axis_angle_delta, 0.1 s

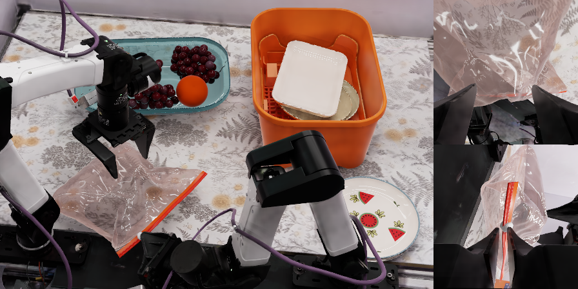R 2 86 65, 37 88 -30, 11 28 95, 12. L 145 144 127, -1 8 -100, 79 -61 -5, 71. Camera -694 -139 1145, 66 8 -74, 12 -99 0

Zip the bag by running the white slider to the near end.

right position: -1.0 0.6 0.2; rotation: 0.33 -0.51 -0.80 1.9; gripper: 0.8
left position: 0.7 -0.9 -0.7; rotation: -0.42 -0.91 0.00 1.9; gripper: 7.0
